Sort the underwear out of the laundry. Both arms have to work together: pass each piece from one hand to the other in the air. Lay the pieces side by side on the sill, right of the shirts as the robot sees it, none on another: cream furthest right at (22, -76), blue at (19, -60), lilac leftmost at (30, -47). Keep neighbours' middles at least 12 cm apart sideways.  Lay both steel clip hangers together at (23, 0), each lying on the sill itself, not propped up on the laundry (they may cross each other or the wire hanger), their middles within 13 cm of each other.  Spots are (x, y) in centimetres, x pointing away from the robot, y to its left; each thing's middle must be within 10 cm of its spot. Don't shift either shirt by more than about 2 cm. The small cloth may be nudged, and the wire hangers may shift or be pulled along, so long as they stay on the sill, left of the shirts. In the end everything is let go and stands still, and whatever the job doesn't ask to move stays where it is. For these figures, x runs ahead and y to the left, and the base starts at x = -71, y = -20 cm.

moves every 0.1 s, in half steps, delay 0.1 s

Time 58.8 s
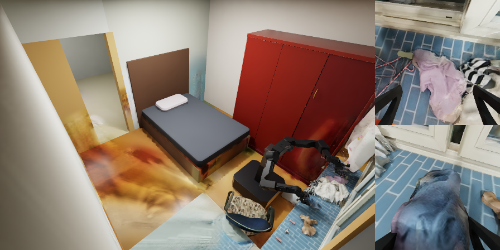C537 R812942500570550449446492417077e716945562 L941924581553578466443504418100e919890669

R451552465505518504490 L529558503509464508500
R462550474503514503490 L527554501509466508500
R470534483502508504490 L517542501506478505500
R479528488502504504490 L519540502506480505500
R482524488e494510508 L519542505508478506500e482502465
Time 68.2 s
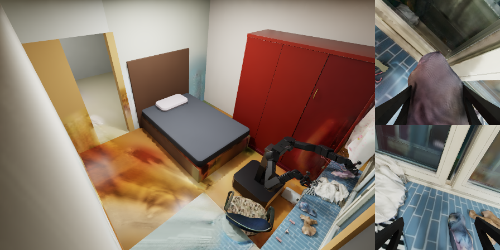C537 R825908535567520428434470431099e733946555 L948898558558565451477456413068e906888646

R560480553487494494500e567488477 L438454453477510497490
R564488549487494497500 L444460458478506495490e489528473
R575502547491492498500 L444460458478508495490e485530470
R578508540491494498500 L438462453477510500490
R580512534491496498500 L447460460480506497490
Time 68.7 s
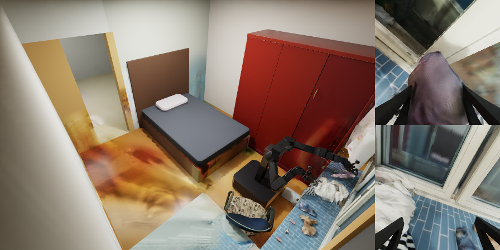C537 R837904545568509428434464434099e748945552 L938890549558554439471443423067e904892642

R580516528493498499500 L454458465480506497490
R581518530493496499500e578508501 L466470475484504497490
R580516528493496499500e576508505 L477482484491502498490
R580514526490498500500 L489488494
R581514527491498498500 L494488498
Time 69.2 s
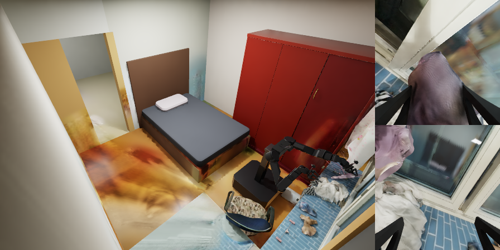C537 R853905551568499427433460438099e765948552 L930885543557547432469436430067e901894638

R581518530492498501500 L499490502
R580514528490498500500 L499490502
R581514530490498500500 L499490502
R581516530492498501500 L497490500
R576514530493498499500e569522530 L497492500
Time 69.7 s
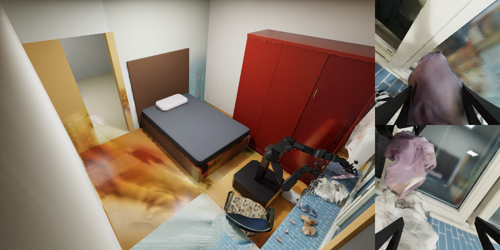C537 R870907557569491428433455441099e780950556 L931884543557547432469436430067e901894637

R565512524493500499500e559522529 L497492500
R555520521497498500500 L497494497
R535524510 L498496499
R531524512499500504500
R533520516
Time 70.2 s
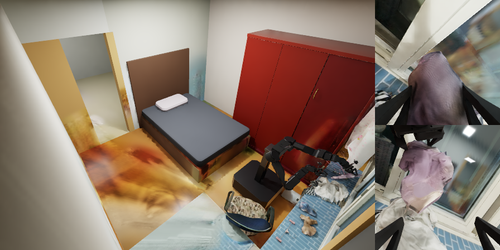C537 R878906560568485428431453444099e790952559 L930884543557546432468436430067e901894637

R536520519499498502500
R532516518
R527520514
R524518514499498502500
R524516514
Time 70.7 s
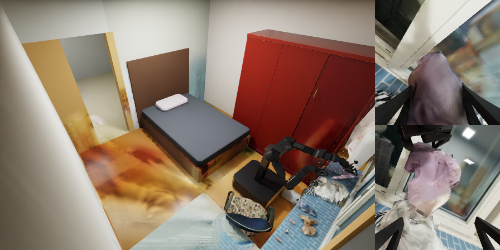C537 R883906562568483429431453445099e793952561 L930884543557546432468436430067e901894637

R524516514
R526516516499498502500
R520514513
R514516511
R512514510
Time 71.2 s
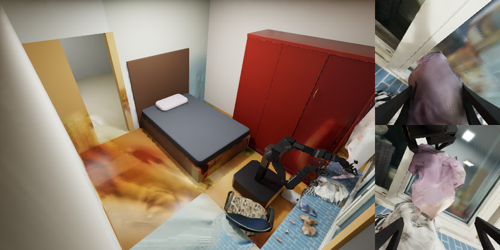C537 R885907562569483429431452445099e794952562 L930884543557546432468436430067e901894637

R512514510
R512514510
R512514510
R510512510
R505512507
R502510501
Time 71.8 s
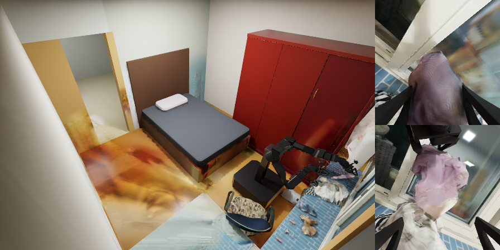C537 R886908564569483430432452445099e795952562 L930884543557546432468436430066e901894637

R502506501
R502502501
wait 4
R505504494
R511506486
R524514470500500500500
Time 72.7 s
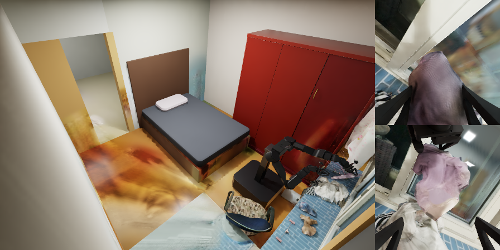C537 R887908563569482430432452445099e796953563 L930884543557546432468436430066e901894637

R533518459500502497500
R521518468
R523512472
R524500473501500498500
R521494471
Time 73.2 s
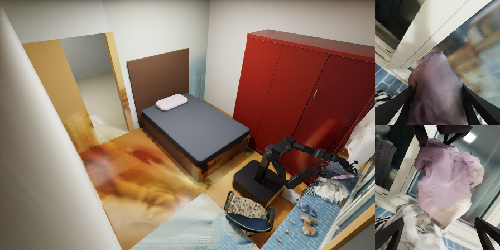C537 R894912557569481431432451445099e797953564 L930884543557546432468436430066e901894637

R516486474
R513476480
R513468484
R511468486
R508472486
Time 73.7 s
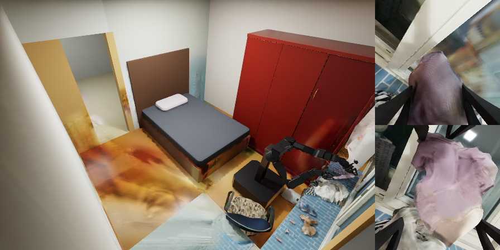C537 R898912553569482430432452445099e799952564 L930884543557546432468436430066e901894637

R508474486
R510474488
R508474491
R504476495
R501476498
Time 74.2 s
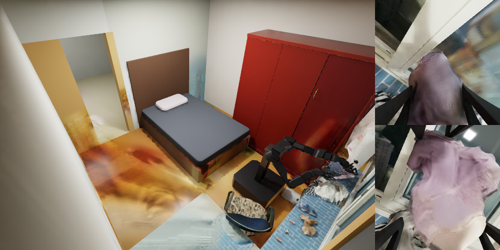C537 R900911551568482429431452446099e801950564 L930883543557545432468436430066e901894637

R503476500
R501476498
R500480503
R500490503
R500496503
